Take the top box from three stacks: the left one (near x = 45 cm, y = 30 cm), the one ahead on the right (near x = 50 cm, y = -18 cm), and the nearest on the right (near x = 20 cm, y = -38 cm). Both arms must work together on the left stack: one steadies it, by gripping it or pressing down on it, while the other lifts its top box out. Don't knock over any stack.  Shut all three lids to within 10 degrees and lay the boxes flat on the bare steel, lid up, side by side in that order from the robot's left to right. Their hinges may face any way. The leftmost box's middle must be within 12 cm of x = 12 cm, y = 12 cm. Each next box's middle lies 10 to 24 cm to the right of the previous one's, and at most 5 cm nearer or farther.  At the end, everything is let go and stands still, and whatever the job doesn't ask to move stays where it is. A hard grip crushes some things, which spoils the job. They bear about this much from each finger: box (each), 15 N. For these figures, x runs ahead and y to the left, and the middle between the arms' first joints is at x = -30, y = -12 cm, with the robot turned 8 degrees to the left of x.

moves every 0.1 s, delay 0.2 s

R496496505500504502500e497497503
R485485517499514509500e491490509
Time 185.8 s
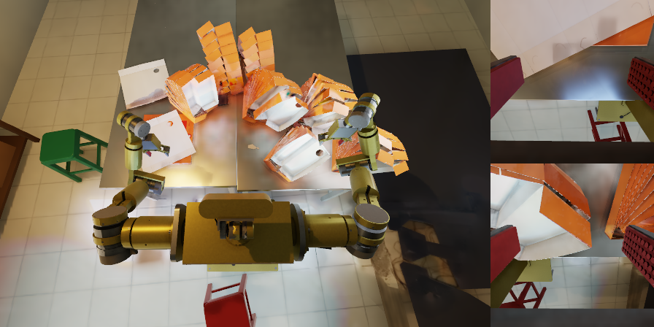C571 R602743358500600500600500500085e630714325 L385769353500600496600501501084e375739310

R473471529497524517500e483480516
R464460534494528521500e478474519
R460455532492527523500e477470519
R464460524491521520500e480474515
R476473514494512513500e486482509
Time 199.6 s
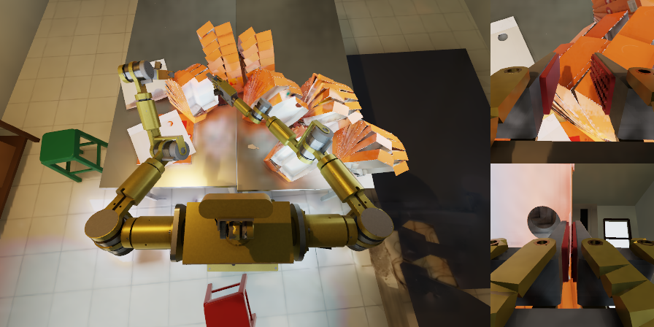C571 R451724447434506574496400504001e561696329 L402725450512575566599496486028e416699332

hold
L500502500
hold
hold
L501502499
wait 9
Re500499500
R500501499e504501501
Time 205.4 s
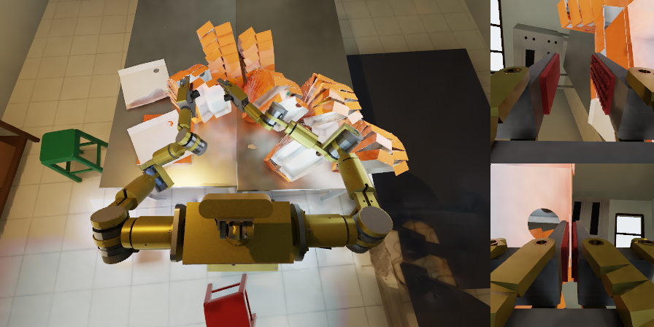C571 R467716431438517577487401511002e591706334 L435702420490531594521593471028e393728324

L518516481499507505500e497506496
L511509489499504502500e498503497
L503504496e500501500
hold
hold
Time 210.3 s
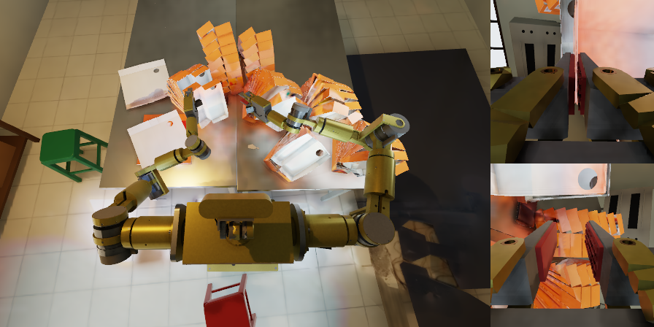C571 R494724413444543571481410539027e618679335 L430726424482534592513594468002e386736318

L498537480476503492500e510499501
L507534473476507492500e511499501
L515530467477511491500e510499500
L523522463479513490500e511499500
L527514460481515489500e512499500
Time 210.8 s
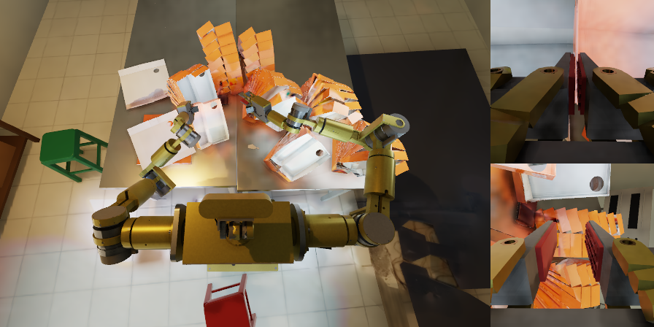C571 R494724413444543571480410539027e618679335 L429746413495572569519569430002e391735318

L529507458483517488500e511500499
L529501459486518489500e510499499
L527495462490518490500e510499499
L523492466493516491500e508500499
L518491473495513492500e507500499
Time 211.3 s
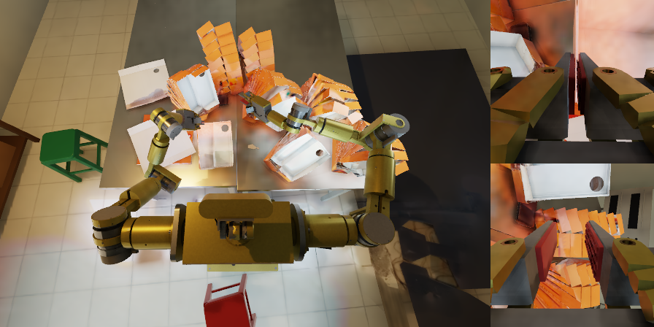C571 R494724413444543571480410539027e618679335 L444752391529588538503539408002e397735318

L513492480497510494500e506499500
L508495488498506496500e503499500
L503498497e501499500
hold
hold
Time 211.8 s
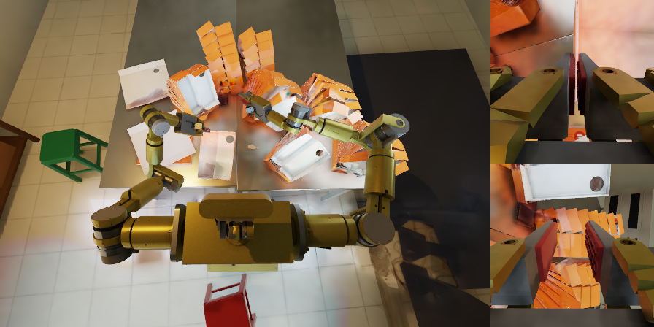C571 R494724413444543571480410539027e618679335 L452749380545586525489533406002e400735317

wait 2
L500502501e499500500
L500510503498501500500e497500500
L500520506495502500500e495499501
L499528509493503500500e493498502
L497535510491503499500e491498502
L496540510489502497500e489498502
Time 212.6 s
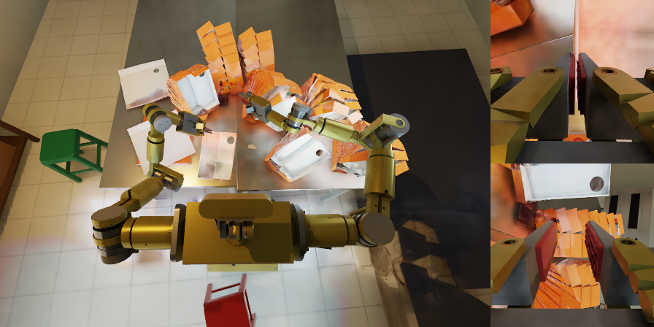C571 R494724413444543571480410539027e618679335 L453755381546587519486528405002e399735318

L494543509489501496500e488498502
L493545507489500495500e488498501
L491545506489499493500e487497501
L490544504489497493500e488497501
L489540503491496494500e489497501
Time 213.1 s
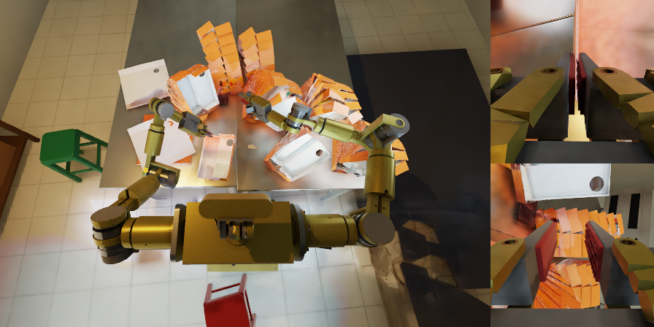C571 R494724413444543571480410539027e618679335 L451777386554584500484511402002e393734318

L490534501493496494500e490498501
L491528500493496494500e492498501
L493520500495497496500e494497501
L496511500498498498500e496500500
L498504499e498501499
